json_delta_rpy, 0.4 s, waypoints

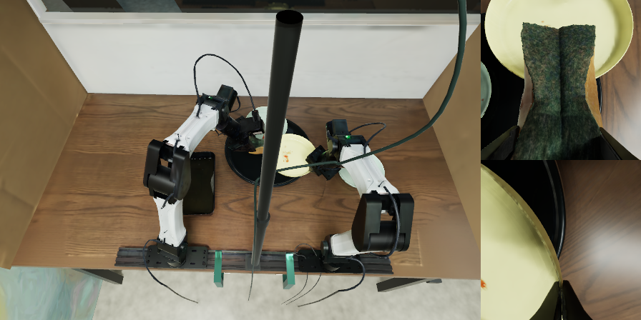R 286 -203 132, 23 23 -95, -67 -66 -32, 2. L 349 8 191, -2 -66 -75, -100 0 2, 49. Camera -196 32 959, 53 2 -85, 3 -100 0

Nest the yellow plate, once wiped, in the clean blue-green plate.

{"right": {"position": {"x": 1.3, "y": 0.1, "z": 1.5}, "rotation": {"roll": 0.0, "pitch": -0.3, "yaw": 0.0}, "grip": 0.00}, "left": {"position": {"x": -0.3, "y": -75.5, "z": -18.8}, "rotation": {"roll": 1.1, "pitch": -0.4, "yaw": 0.4}, "grip": 0.47}}
